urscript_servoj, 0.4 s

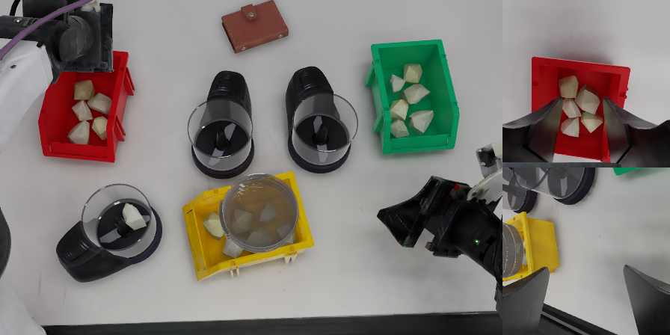R joints 3 39 20 -19 -24 25, 218 -212 105, 70 44 -56, 6 -82 -56, 85. L joints -7 110 87 -29 -7 -3, 479 269 115, 60 6 -80, -1 -100 -8, 47. Camera -1 13 868, 36 0 -93, -1 -100 0
servoj([0.0536, 0.6796, 0.3412, -0.3381, -0.4159, 0.4413]) # right
rq_move(0) # right
servoj([-0.1301, 1.9236, 1.5226, -0.4981, -0.1259, -0.0478]) # left
rq_move(115) # left

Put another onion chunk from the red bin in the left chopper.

servoj([-0.1236, 1.9246, 1.5248, -0.5450, -0.2041, -0.0464]) # left
rq_move(114) # left
